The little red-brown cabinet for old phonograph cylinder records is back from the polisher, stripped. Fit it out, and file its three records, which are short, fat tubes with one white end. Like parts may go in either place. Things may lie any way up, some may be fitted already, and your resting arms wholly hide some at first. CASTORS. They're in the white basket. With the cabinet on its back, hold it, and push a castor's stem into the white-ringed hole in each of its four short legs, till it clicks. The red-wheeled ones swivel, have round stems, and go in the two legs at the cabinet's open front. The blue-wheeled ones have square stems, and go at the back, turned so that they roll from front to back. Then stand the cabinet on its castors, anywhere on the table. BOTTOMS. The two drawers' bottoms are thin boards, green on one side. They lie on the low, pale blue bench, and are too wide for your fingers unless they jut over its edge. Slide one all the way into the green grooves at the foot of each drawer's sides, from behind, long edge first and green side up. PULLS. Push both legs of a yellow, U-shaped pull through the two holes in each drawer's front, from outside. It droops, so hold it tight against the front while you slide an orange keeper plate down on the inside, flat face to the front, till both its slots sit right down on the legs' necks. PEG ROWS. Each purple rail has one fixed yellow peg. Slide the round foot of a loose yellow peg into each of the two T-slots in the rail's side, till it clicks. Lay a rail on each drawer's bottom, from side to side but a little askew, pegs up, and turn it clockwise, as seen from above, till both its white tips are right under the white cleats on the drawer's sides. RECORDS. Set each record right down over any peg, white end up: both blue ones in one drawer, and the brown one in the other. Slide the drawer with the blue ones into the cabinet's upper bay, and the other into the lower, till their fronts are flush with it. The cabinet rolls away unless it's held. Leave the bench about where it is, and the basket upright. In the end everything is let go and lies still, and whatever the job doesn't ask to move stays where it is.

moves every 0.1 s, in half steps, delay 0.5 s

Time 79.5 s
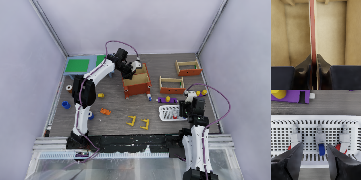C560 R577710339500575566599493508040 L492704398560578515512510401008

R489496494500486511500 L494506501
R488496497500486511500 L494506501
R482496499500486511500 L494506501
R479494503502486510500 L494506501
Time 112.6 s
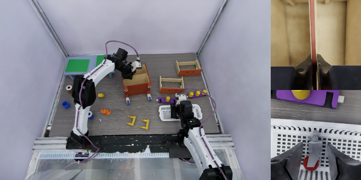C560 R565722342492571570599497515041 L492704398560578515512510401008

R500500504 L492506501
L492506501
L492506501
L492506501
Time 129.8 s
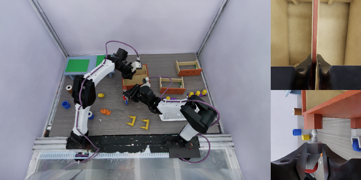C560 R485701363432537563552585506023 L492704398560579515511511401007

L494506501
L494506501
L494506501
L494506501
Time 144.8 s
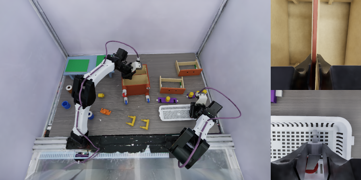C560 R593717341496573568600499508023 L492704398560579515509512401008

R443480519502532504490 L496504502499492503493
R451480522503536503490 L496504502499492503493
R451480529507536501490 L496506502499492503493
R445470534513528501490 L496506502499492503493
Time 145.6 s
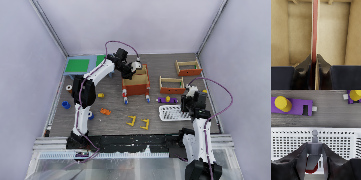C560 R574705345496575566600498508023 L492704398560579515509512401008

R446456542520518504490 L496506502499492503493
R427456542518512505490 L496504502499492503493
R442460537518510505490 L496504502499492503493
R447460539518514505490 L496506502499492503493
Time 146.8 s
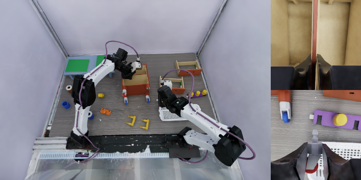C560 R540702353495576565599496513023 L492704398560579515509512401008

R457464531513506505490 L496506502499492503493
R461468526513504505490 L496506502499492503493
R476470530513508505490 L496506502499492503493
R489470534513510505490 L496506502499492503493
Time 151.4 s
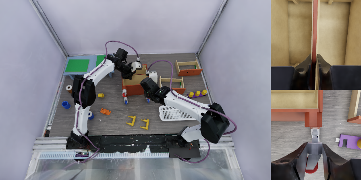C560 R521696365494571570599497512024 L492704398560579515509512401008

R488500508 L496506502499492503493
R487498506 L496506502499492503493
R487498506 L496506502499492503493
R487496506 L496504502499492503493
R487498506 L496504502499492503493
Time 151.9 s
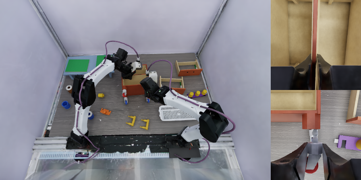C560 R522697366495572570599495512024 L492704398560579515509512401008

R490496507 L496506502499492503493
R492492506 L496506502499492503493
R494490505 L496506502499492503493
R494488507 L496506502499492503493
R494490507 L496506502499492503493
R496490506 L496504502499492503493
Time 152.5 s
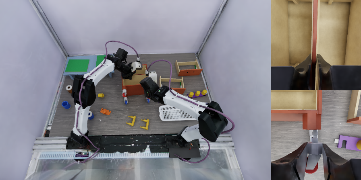C560 R522698367495573569599495513024 L492704398560579515509512401008

R498492505 L496504502499492503493
R498492505 L496506502499492503493
R498492505 L496504502499492503493
R498492505 L496506502499492503493
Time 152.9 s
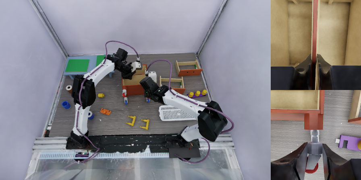C560 R521698367494573568599495514024 L492704398560579515509512401008

R498492505 L496504502499492503493
R498494505 L496506502499492503493
R498494505 L496504502499492503493
R498494505 L496504502499492503493
R498494505 L496506502499492503493
R498494505 L496506502499492503493
R496492502 L496506502499492503493
R497492497503500501490 L496504502499494503493
R497488497 L496504502499492503493
R496488495 L496504502499492503493
R497486499 L496504502499492503493
R497486499 L496506502499492503493
R497488499 L496504502499492503493
R497490499 L496506502499494503493
R500490504 L496504502499494503493
R500490509 L496506502499492503493
R501492513 L496504502499492503493
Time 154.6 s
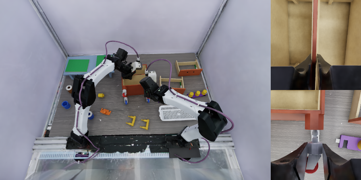C560 R521698367494573568599495514024 L492704398560579515509512401008

R506500508 L496504502499494503493
R502502505 L496504502499494503493
R502502505 L496504502499494503493
R502502505 L496504502499494503493
R502502505 L496504502499492503493
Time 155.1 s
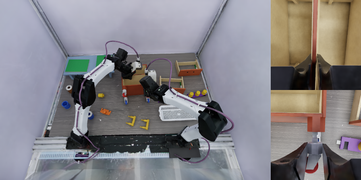C560 R520696367493572569599496514023 L492704398560579515509512401008

R502502504 L496504502499494503493
R502502504 L496506502499494503493
R502502504 L496504502499494503493
R502502504 L496504502499494503493
L496504502499494503493
L496506502499492503493
L496504502499494503493
L496504502499494503493
L496506502499494503493
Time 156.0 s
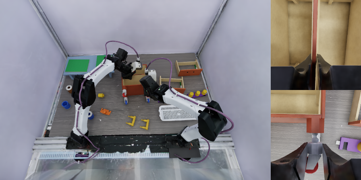C560 R521696368493573569599496514024 L492704398560579515509512401008

L496504502499494503493
L496504502499494503493
R498500505 L496506502499494503493
R494500516501498502490 L496504502499494503493
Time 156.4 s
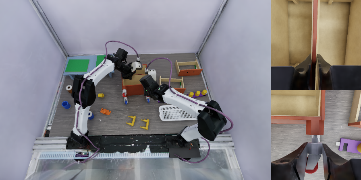C560 R521696369493572569599496514024 L492704398560579515510512401008

R491498524 L496506502499494503493
R488498527501498506490 L496506502499494503493
R488498523501498506490 L496504502499492503493
R488498521501498513490 L496504502499492503493
R485498520500498520490 L496504502499494503493
R483496516501496526490 L497504503499494503493
R482494519502496534490 L497504503499494503493
R486498517501498532490 L498504501499494503493
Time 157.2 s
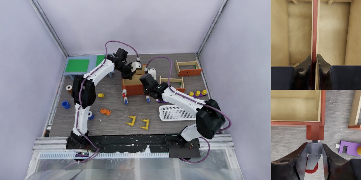C560 R520696371493573569599496514024 L492704398560579515510512401008

R492500517504500529490 L499504498
R496502515504504524490 L499504498
R496502515506504519490 L499506498
R496502515506504517490 L499506498
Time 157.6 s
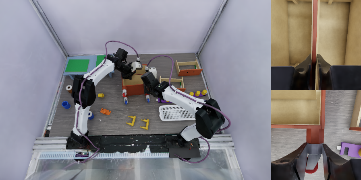C560 R520696372490574567599500515024 L492704398560579515510511401008

R496502515506504513490 L499506498
R496502515508504512490 L499506498
R496502515508504512490 L499504498
R496502515508504512490 L499506498
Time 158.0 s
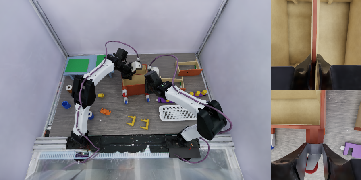C560 R521697372484574565598509515024 L492704398559579515510511401008

R496502515507504510490 L499504498
R496502515507504510490 L499506498
R496502515507504510490 L499504498
R496502515507504510490 L499504498
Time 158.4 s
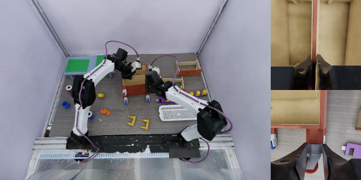C560 R521697372482574565598510515024 L492704398559579515510511401008

R496502515507504510490 L499506498
R496502515507504510490 L499504498
R496502515507504510490 L498506496
R498502501504502505490 L499504498
R499502487500500500490 L499506498
R499502487501500502517 L499506498
R500504489501500502517 L499504498
R502502490501502502516 L499504498
R507512481 L499506498
R512522473489500496500 L499506498
R513528470489500494500 L499504498
R513528470487498495500 L499504498
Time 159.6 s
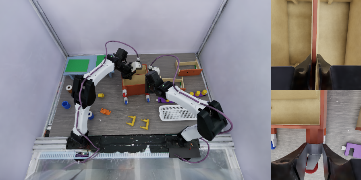C560 R521696373482573566598511515031 L492704398559579515510511401008

R520514456489500485500 L497506499
R524498445491502475500 L496506502
R525478438492504473500 L496504502
R528460441495508474500 L497504503
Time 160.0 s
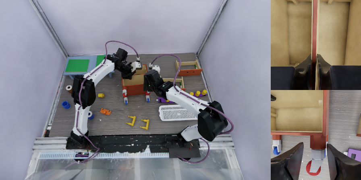C560 R520693375481569570598513514039 L492704398559579515510511401008

R539466469492524488500 L497504503
R546484490488540499500 L497504503
R554508502484550507500 L497504503
R552518507479554512500 L497504503
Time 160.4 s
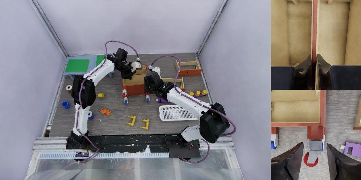C560 R521693370484572568599508515039 L492704398559579515510511401008

R551524512477556513500 L495506504
R547526512476556511500 L495506502502496504493
R546528510476554511500 L498490516514504507493
R547526507476554511500 L503474527527512507493
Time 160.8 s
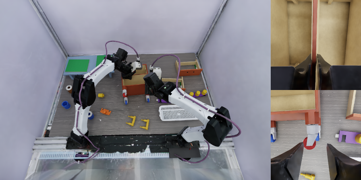C560 R524688364492574567600505506039 L492704398559579515510511401008

R547526507476554511505 L506456541542516510493
R545524506476552511505 L509440553555516510493
R544526504474552512505 L512424569569514506493
R543528503473550514500 L511408587580510503492
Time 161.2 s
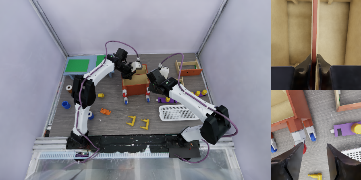C560 R531689366503579561597512479039 L492704398559579515510511401008

R540528502473550514500 L508394600590506501492
R524524496477536513500 L505398603584502497492
R508520490482520508500 L500402607575500497491
R501516487485508505500 L499404608570498495490
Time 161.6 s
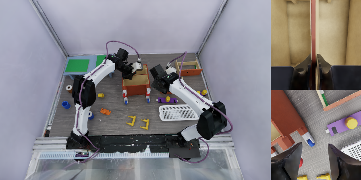C560 R538691368514584553587515454044 L492703397558580515505515401008

R496514486488502503500 L499404608566496494490
R498514490489502500500 L499404608566496494490
R509516496485514505500 L500388621580496492490
R510516498485514505500 L500388621580494492490
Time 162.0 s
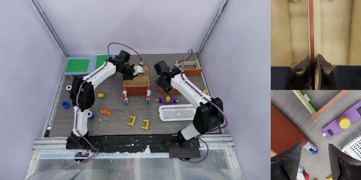C560 R544693370520588543573516434045 L494702395557580520498526403011

R508512499488512503500 L501390614575494490490
R506510493492506501500 L499392608566492490487
R514508496491516504500 L498384611574490489487
R513508501492516506500 L500388606569490488487
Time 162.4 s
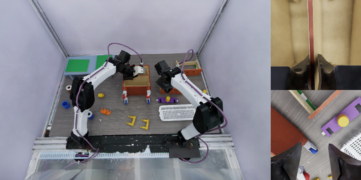C560 R544693370520589541571516431045 L495702395557579521496528404012

R511508500493512503500 L498390602567490487490
R507508497495506502500 L500392597562490487490
R514510498489516505500 L501382603573490487490
R513510499491516504500 L499384599569490487490
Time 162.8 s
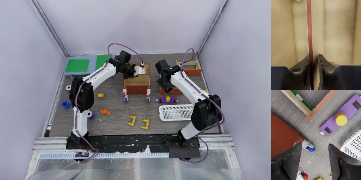C560 R545694370521591536567513427045 L495701397557578527494537407014

R511510500491512504500 L500386597565490488490
R519512498487520506500 L499378604573490487490
R514510498489516505500 L499382599570488486490
R510510498491512504500 L497384596566488486490
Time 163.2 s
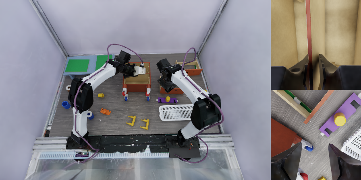C560 R547695370521592533562514423045 L495699399557576532494543410015

R519514498487520506500 L497374600573488487490
R514510496489516505500 L497378596569488487490
R511510495490514502500 L495382590566488486490
R519512498487520506500 L494376593572486485490
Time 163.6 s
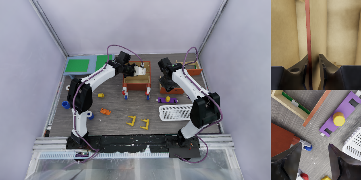C560 R548695371521593529555513418045 L495698401557573538493551414017

R514510496489516505500 L494382588568486485490
R523514503486526508500 L492376594577484485490
R521514497487520506500 L492382589568484485490
R524514500484528507500 L488380591575480486490
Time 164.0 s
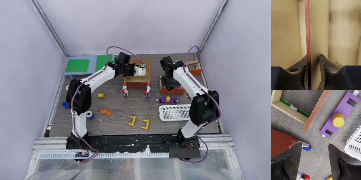C560 R550696372521595525547512413045 L495696403557569545493558419018

R529514502483534510500 L487378592579478486490
R522512499486528508500 L486382585575480486490
R524516496484528509500 L483382583577478487490
R521514493484526509500 L480384582579474486490
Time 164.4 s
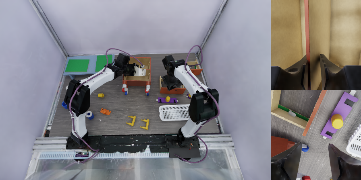C560 R553697373521596520539511408045 L496694406558563552493568427019

R521514497483528510500 L476390579583472489490
R521516497483528510500 L477398574583470489490
R522516495484526507500 L476412568579468491490
R517514490485522507500 L478424563577466491490
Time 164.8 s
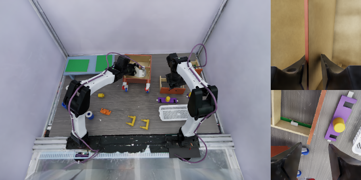C560 R557698376520597513524508403045 L496692410557553563495579438022

R513510490487518506500 L481444559572466494490
R511508491487514506500 L483464549565468497490
R507508492489510505500 L490486540556472499490
R505508491490506502500 L496500530548478498490
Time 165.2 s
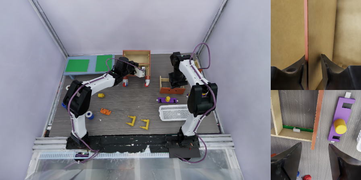C560 R560699377517598507511505401045 L494687415552536577498591459022

R501510488490504502500 L498504521535484495482
R501508488492502501500 L497496519531488490491
R501508488492500501500 L496472515527490486491
R501508488492500501500 L499484513522492486493
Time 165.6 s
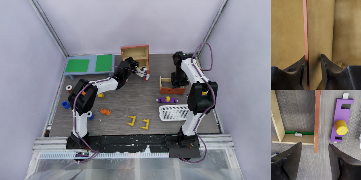C560 R562699378515599503502503400045 L492685422540515590497599485020

R501506488492500501500 L498486516520492486493
R502506490492500501500 L498488516518494487493
R501504493 L499490518516494486493
R500502496 L500494520514494487493
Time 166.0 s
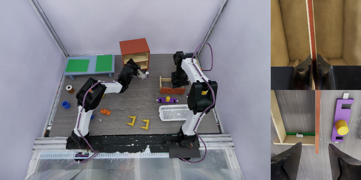C560 R563700378515599502500502400045 L493691424534506594490599497008

L501492517512494488493
L498492516512496488493
L498492514509496487493
L497492512508498488493
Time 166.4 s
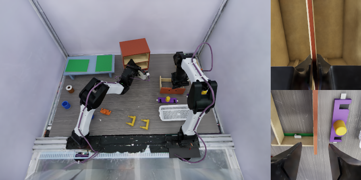C560 R563700377514599499499499400045 L493692425531501595489599502008

L497492512508498488493
L497492512508498488493
L499492512508500488493
L501492508507500490493
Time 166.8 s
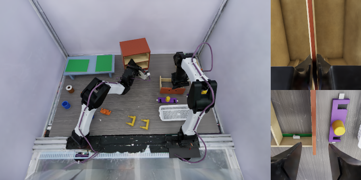C560 R563701377514599498499498400045 L494692425530499595489599504008

L502492504503502492493
L501494502501502493493
L501494502501502493493
L501494502501502493493
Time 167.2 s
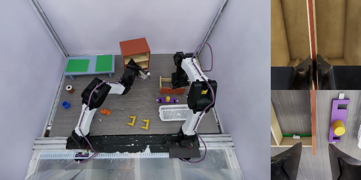C560 R563701377514599498499498400045 L494692426529497596490599506008

L501494502
L500494500
L500494500
L500494500
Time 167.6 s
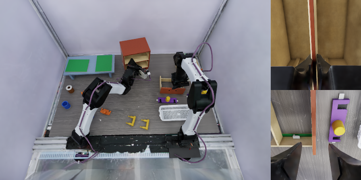C560 R563701377514599498499498400045 L494692426528496596491599507007

L500494500
L500494500
L500494500
L500494500
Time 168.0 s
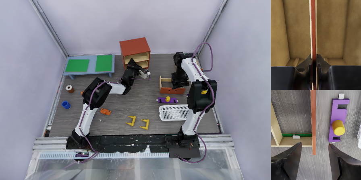C560 R563701377514599498499498400045 L494692426528495596494600507007

L500494500
L500494500
L500494500
L502496499
L502496499
L502496499
L502496499
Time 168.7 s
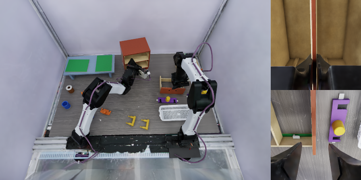C560 R563701377514599498499498400045 L494692427528495596494600507007

R499510507504500500500 L502496499501500502540
R497520512509498500500 L502496499500500500540
R498532516509498500500 L502496499500500500540
R501540513509500500500 L497496499499498498512
R504540509507500501500 L496498500499496498508
R504542505 L496498500
R503540503 L496498500
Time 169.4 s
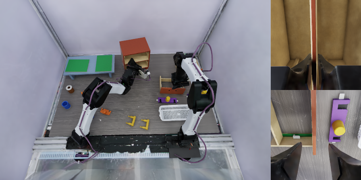C560 R563701377514599499499499400045 L494692427529495595493600507028

R503538503502500499500 L496498500
R503528501 L497498499
R502526499
R503530497
